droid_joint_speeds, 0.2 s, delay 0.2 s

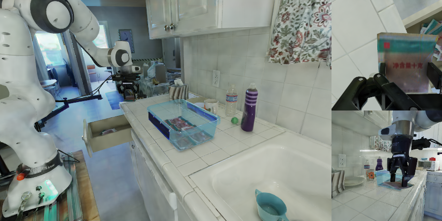R joints -35 15 68 -123 -14 131 -15, 482 298 122, 2 7 -100, -83 55 2, 64. Camera 156 -695 438, 47 79 -38, 84 -53 -7

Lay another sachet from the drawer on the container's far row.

[-0.14, 0.17, 0.02, 0.21, -0.17, -0.21, -0.79, 0.38]
